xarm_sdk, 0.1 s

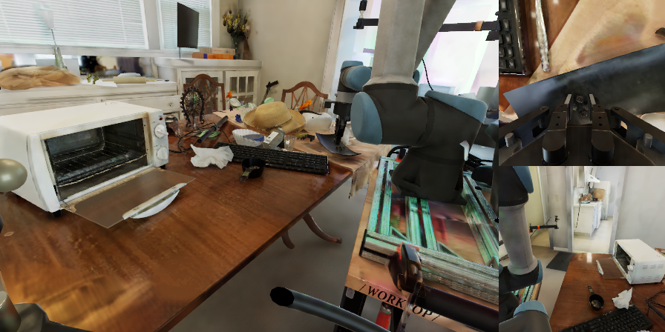R 198 -380 61, 1 6 -100, 3 -100 -6, 22. Camera 287 674 374, 23 -88 -41, -96 -28 4
arm.set_servo_cartesian([197.9, -379.6, 61.2, -176.8, -0.6, 1.9])
arm.set_gripper_position(225)

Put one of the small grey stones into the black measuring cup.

arm.set_servo_cartesian([199.1, -378.6, 55.4, -176.9, -0.7, 2.0])
arm.set_gripper_position(228)
